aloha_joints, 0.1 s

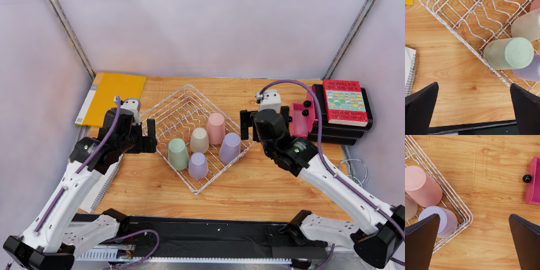R joints 41 64 62 -30 34 15, 302 -164 273, 90 4 -44, 8 -99 7, 85. L joints -23 57 65 -54 -9 -18, 244 219 253, 70 -14 -70, -8 -99 12, 85. Camera -167 9 974, 52 2 -86, 1 -100 -1
[-0.402, 0.992, 1.129, -0.938, -0.155, -0.306, 1.00, 0.722, 1.123, 1.076, -0.525, 0.594, 0.259, 1.00]

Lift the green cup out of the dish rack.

[-0.366, 1.040, 1.121, -0.878, 0.030, -0.071, 1.00, 0.722, 1.123, 1.076, -0.525, 0.594, 0.259, 1.00]
